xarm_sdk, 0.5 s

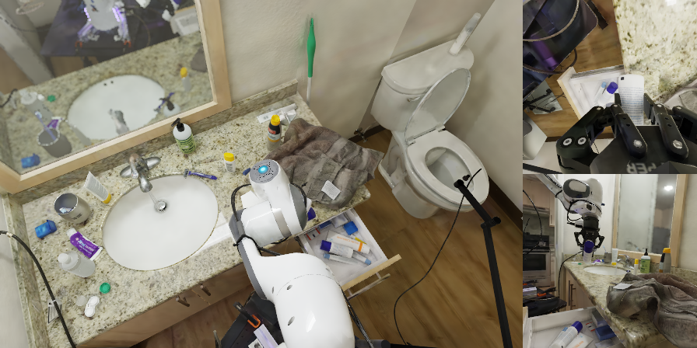R 411 193 150, 13 -22 -97, 65 75 -8, 37. Camera 79 71 1151, 37 26 -89, 58 -81 0
arm.set_servo_cartesian([411.0, 193.0, 149.6, -175.1, 13.9, 140.3])
arm.set_gripper_position(353)

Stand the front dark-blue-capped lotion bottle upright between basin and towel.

arm.set_servo_cartesian([361.0, 256.7, 130.9, -178.0, 37.7, 140.1])
arm.set_gripper_position(2)
